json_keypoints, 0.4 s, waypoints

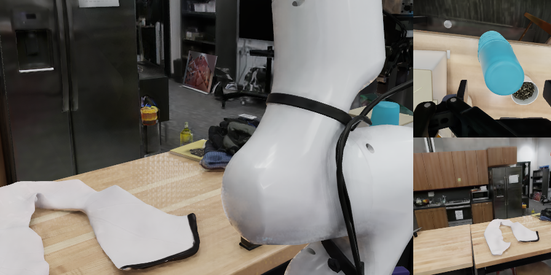R 578 215 264, 1 1 -100, -100 -1 -1, 88. Camera -419 -231 488, 66 68 -31, 72 -69 0
{"arm": {"points": [577.1, 214.4, 383.5, 632.0, 215.8, 263.9, 524.1, 215.1, 263.1]}}

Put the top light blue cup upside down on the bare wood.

{"arm": {"points": [571.4, 217.7, 330.9, 626.2, 218.2, 211.2, 518.0, 217.6, 210.6]}}
